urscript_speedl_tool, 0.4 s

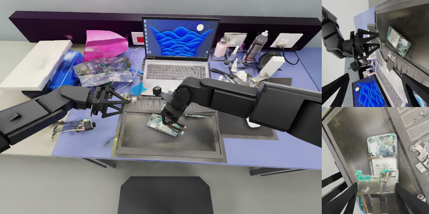R 30 529 256, -33 93 -17, 46 32 83, 60. L -148 454 268, 93 36 -1, -35 93 6, 86. Base. Camera 616, 0 86 50, 100 0 0

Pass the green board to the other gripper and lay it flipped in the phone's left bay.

speedl(in_tool([0.021, -0.016, -0.073, 0.59, 0.54, 0.61]), a=5) # right
rq_move(117) # right
speedl(in_tool([-0.019, -0.031, 0.082, 0.70, -0.03, 0.09]), a=5) # left
rq_move(34) # left
set_base([0.000, 0.000, 0.000])
